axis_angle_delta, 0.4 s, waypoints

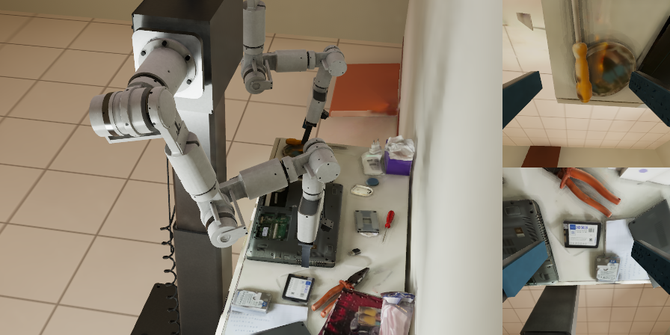R 323 -116 167, -1 1 -100, 0 -100 -1, 94. L 199 593 67, -23 -3 -97, 13 -99 0, 94. Base. Camera 502 -1561 1453, -18 80 -58, 97 22 0

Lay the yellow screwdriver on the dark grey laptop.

right position: 0.0 0.0 0.0
left position: -1.2 0.3 -3.5; rotation: 0.13 -0.05 0.99 3.4; gripper: 4.7
base: 0.0 0.0 0.0
